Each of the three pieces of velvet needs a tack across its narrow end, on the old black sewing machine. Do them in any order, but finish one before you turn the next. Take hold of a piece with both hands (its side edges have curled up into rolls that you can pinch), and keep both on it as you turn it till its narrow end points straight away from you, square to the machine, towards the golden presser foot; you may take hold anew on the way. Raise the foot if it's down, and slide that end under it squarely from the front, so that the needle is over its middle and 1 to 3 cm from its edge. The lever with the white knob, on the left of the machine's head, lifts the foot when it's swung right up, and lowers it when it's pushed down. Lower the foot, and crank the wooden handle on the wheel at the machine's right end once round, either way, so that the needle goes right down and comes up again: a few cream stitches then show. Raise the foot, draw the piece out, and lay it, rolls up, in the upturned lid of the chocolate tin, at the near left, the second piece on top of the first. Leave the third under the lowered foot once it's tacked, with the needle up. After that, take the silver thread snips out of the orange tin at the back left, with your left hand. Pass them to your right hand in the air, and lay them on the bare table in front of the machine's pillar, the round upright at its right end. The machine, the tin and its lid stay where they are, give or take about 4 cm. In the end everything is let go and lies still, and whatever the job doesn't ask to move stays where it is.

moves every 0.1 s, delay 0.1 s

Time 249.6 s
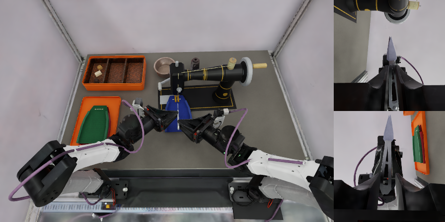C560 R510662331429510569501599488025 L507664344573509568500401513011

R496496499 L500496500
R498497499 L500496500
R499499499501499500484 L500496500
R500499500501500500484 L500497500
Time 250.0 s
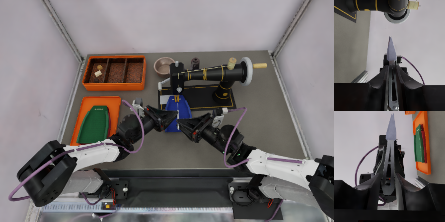C560 R509661332428509569501599488023 L507663344573508568500401513011

R500499500501500500489 L500498500
R500499500501500500492 L500498500
R500499500501500500492 L500498500
R500499500501500500492
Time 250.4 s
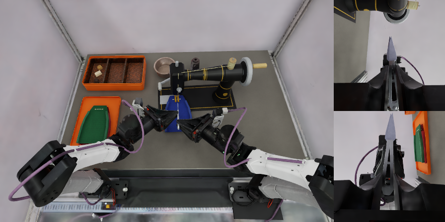C560 R509661332428509569501599488018 L507663344573508568499401512011

hold
hold
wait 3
L500500500500500500514
L500500500500500500510
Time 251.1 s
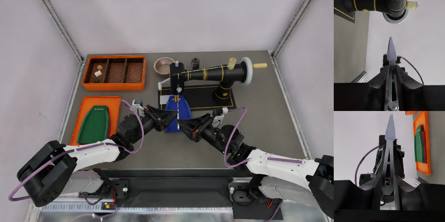C560 R509661332428508569501599489018 L507663344573507568499401512011

L500500500500500500509
L500503500
L500504500
L500504500
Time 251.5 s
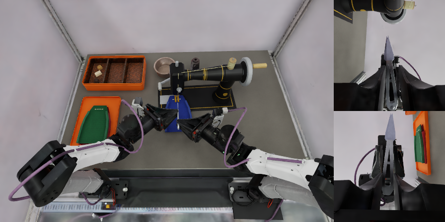C560 R509661332428509569501599489018 L507662344573506568498401511021

R499501498499499500490 L500505500498500502515
R499502497 L499505501498500502515
R512507495498496498490 L487508499497495503511
R524512493498494496490 L475510496496491503500
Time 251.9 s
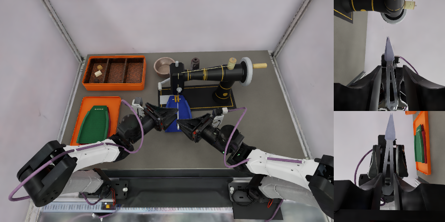C560 R509661331428508569501599489018 L507662344573506568498401511035

R538523495503493484490 L457510494495486504500
R547538497508492472490 L444513495494482505500
R544549498511490462490 L437511502493479505500
R541557498512488458490 L436512507493478505500
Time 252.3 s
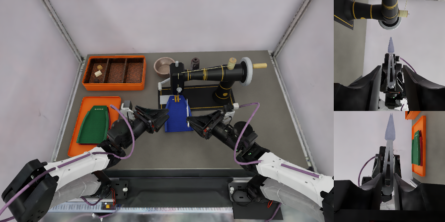C560 R521659334428509569510599498018 L495658342565504576495400509035

R538558499512486457490 L446514509492481505500
R538549500513485458490 L455516510492484505500
R538539503515483460490 L474520506492491504500
R538535504516482461490 L487519504493495504500
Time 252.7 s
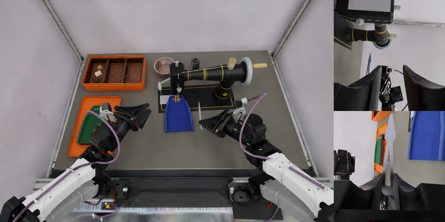C560 R534672337432529567547588510018 L479653345549501587493400505035

R539537504515481461490 L497518501494499503500
R540539503514480462490 L499517501495500503500
R541537503513479462490 L499515501495500502500
R541535504513478463490 L499515501496499502500
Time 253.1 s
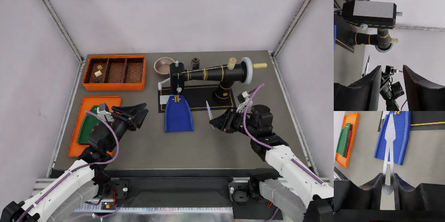C560 R547680341437544564573563529018 L477654346547503588493400507035

R541534505512476463490 L499515501496499502500
R541533505511475464490 L499515501496499502500
R541533505510474465490 L500513500496500502500
R541531505509473466490 L500509500497500501500
